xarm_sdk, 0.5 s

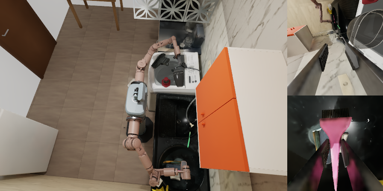R 521 -575 3, 13 -15 -98, -4 -99 14, 25. L 437 577 291, 28 -93 -22, 9 25 -96, 39. Camera 112 -526 1826, -4 39 -92, 100 9 0
right.set_servo_cartesian([521.0, -575.1, 3.3, 171.8, -7.4, -1.1])
right.set_gripper_position(256)
left.set_servo_cartesian([436.7, 577.1, 291.3, -102.8, 8.9, -165.2])
left.set_gripper_position(405)

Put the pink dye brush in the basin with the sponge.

right.set_servo_cartesian([518.5, -670.7, -75.7, 169.6, -6.0, 1.6])
right.set_gripper_position(0)
left.set_servo_cartesian([436.9, 577.0, 291.4, -102.8, 8.9, -165.2])
left.set_gripper_position(415)
